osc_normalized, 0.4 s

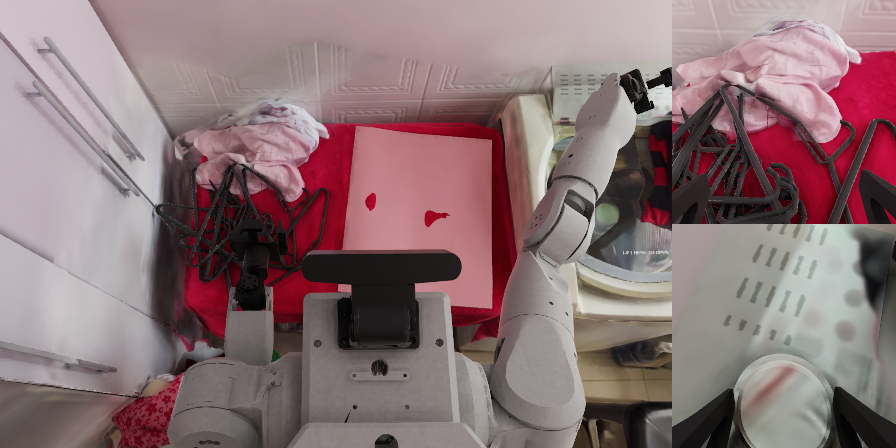R 785 -726 165, 42 -62 -66, -91 -31 -28, 60. L 440 246 133, 92 0 -39, 0 -100 0, 89. Camera -14 39 1339, 35 2 -94, 0 -100 -2

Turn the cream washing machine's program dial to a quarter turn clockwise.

[0.005, -0.007, 0.003, 0.064, -0.024, -0.213, -1.00, 0.000, 0.000, 0.000, 0.000, 0.000, 0.000, -0.98]
